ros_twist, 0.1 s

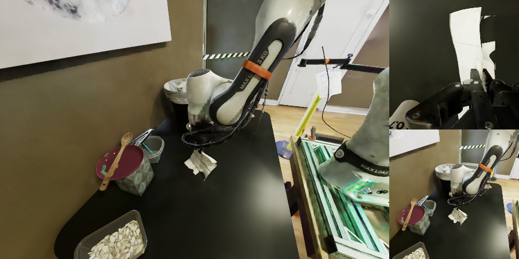R 539 70 125, -1 -3 -100, 58 81 -2, 9. Camera 384 477 572, 33 -73 -60, -92 -39 -3

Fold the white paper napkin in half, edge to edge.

twist: {linear: {x: -0.002, y: 0.004, z: -0.098}, angular: {x: 0.00, y: 0.00, z: 0.03}}
gripper: {position: 0.000}
